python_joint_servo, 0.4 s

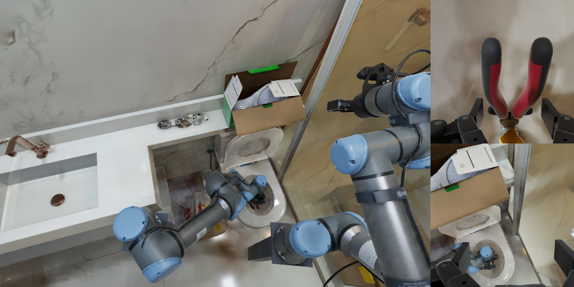R joints -73 -54 -111 -76 81 15, 375 -376 447, 50 -2 -86, -2 -100 1, 87. L joints -134 -211 -27 -41 81 128, 336 -260 -641, -22 0 -98, -13 99 3, 64. Camera -113 24 1046, 48 2 -88, 8 -100 2
right.servo_j([-1.276, -0.935, -1.939, -1.333, 1.410, 0.255])
right.gripper.move(0.087)
left.servo_j([-2.336, -3.677, -0.472, -0.723, 1.418, 2.237])
left.gripper.move(0.064)

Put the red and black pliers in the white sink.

left.servo_j([-2.339, -3.699, -0.437, -0.737, 1.416, 2.234])
